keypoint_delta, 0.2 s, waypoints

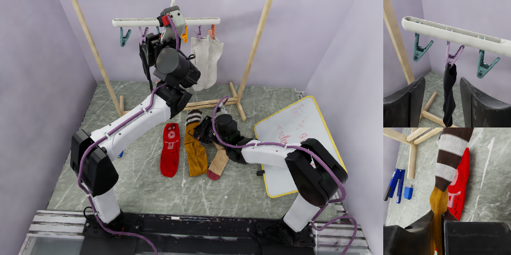R 22 714 476, -63 38 68, 66 72 21, 4. L -107 368 555, -59 -15 79, 80 1 60, 47. Camera 831, 2 82 57, 100 -3 0

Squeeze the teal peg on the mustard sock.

R500515528502520491497514487 L500500500504500503496500497
